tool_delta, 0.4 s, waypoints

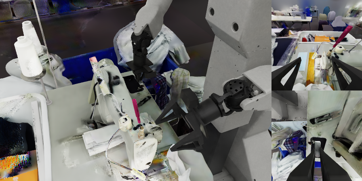R 12 708 902, -2 100 1, -87 -2 -50, 13. L 79 512 419, -87 37 -31, -34 -3 94, 89. Camera 781, 0 65 76, 100 0 0

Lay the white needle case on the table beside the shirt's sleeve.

R658517494501502490496
